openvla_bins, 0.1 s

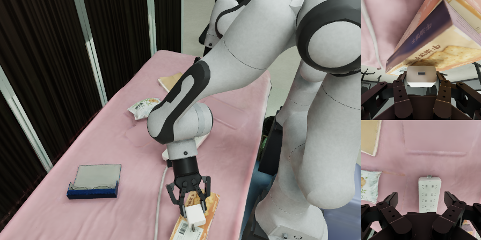R 106 -152 1073, -20 87 45, 82 40 -41, 85. L 38 265 746, 18 98 -10, 97 -16 19, 48. Camera 827, 0 -72 -69

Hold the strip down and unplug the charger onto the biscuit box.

128 128 128 128 128 128 254 128 128 128 128 128 128 23
